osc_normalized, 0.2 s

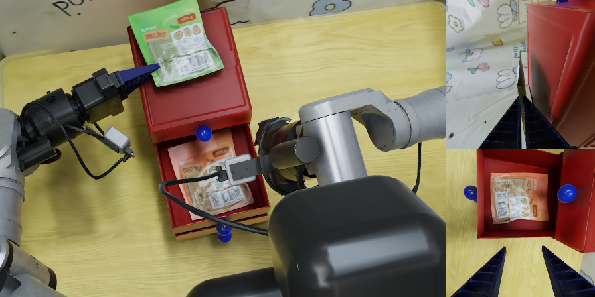R 298 -14 213, 19 30 -94, 97 8 23, 55. L 489 138 250, 26 -96 -5, 1 6 -100, 7. Camera 48 109 1266, 26 -6 -96, -21 -98 0

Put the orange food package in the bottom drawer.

[0.004, 0.033, -0.055, -0.156, 0.099, -0.043, -0.09, -0.003, 0.002, -0.001, 0.000, 0.000, 0.000, 1.00]
